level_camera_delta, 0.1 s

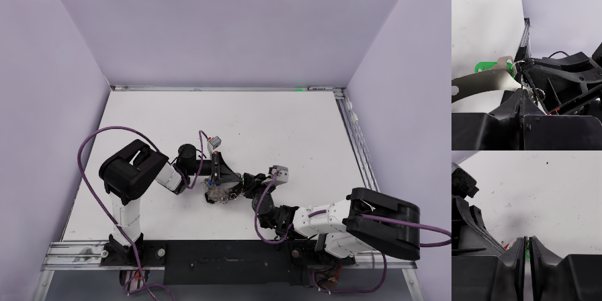R 81 742 348, -15 17 97, 87 50 5, 3. L 40 752 345, 99 13 6, 13 -99 -11, 1. Camera 854, 0 86 52, 100 0 0

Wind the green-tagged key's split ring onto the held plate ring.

R508499498493493503497 L501497493495496500499
